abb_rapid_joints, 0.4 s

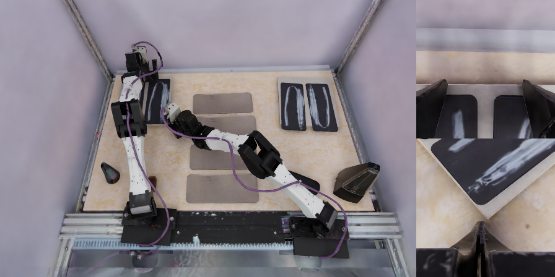R joints 56 156 122 12 0 -1, 400 284 18, 52 77 -38, 83 -56 0, 0. L joints 13 155 137 -17 5 4, 678 442 39, 80 8 -59, 10 -100 0, 90. Camera -190 39 984, 48 7 -87, 7 -100 -4
T_ROB_R: MoveAbsJ [56.0,156.3,121.8,12.5,0.4,-0.9], vmax, fine, tool0;
T_ROB_R: g_MoveTo 0.0;
T_ROB_L: MoveAbsJ [12.7,155.4,136.8,-16.9,5.4,3.7], vmax, fine, tool0;
T_ROB_L: g_MoveTo 89.5;

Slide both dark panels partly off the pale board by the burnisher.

T_ROB_R: MoveAbsJ [56.0,157.6,121.6,9.7,0.4,-0.8], vmax, fine, tool0;
T_ROB_L: MoveAbsJ [12.8,157.8,138.1,-20.4,5.2,3.7], vmax, fine, tool0;
T_ROB_L: g_MoveTo 90.0;
